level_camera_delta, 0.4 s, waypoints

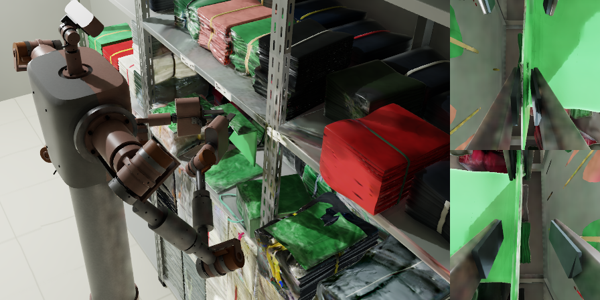R 22 1047 1638, 41 -1 91, -1 -100 -1, 47. L -17 1053 1704, 98 0 17, 0 100 0, 9. Camera 1378, 0 58 82, 100 0 0

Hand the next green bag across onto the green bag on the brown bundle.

R500500500500500500513 L500496501499500499491
